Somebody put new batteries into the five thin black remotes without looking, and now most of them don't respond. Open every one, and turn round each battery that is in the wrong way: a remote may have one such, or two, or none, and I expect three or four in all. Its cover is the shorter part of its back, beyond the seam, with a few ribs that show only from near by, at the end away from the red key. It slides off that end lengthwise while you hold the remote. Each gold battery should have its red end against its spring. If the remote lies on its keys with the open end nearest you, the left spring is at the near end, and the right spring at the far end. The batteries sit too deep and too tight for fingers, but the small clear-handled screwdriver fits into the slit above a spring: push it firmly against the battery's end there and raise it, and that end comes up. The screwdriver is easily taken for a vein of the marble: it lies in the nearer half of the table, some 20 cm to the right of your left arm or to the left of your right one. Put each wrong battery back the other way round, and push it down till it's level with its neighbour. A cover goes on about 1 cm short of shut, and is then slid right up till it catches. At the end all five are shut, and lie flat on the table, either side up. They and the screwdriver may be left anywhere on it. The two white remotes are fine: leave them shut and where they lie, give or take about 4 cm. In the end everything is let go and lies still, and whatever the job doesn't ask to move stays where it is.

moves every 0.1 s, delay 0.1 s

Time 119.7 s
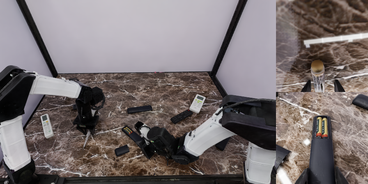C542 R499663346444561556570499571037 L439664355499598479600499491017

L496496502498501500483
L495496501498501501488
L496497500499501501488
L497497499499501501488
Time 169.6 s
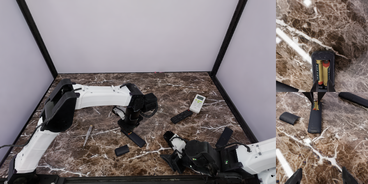C542 R525653328440558555567499574057 L485658360486599508567503574014

L500492505495503490500
L497493505495502490500
L495491507495502490500
L495489511495501489500
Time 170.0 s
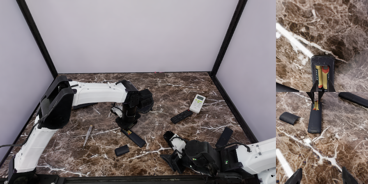C542 R525653328440558555567499574057 L484659360491600502568505573014

L498489509497501490500
L499490505499502492500
L501491502500502494500
L502490501501502495500
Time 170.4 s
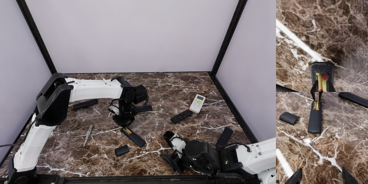C542 R525653328440558555567499574057 L483659362496600498568504573014

L502490502501501496500
L501490503502501496500
L501491503502501497500
L500493503
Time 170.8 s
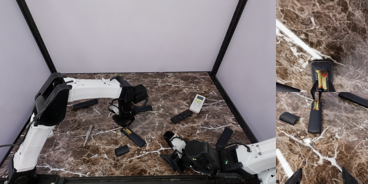C542 R525653328440558555567499574057 L483657362498600499569502573014

L500498502
L499502501
L498503500
L499503500
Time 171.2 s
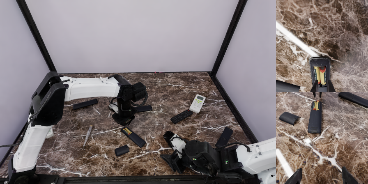C542 R525653328440558555567499574057 L484656362500600500569500572014

L499502500
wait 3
L499504500499500501493
L499506500499500501493
L500509500
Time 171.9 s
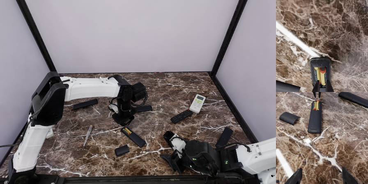C542 R525653328440558555567499574057 L483656362500600500569500573004

L500511500
L499515499498500503500
L497518498498500504500
L495522496497500505500
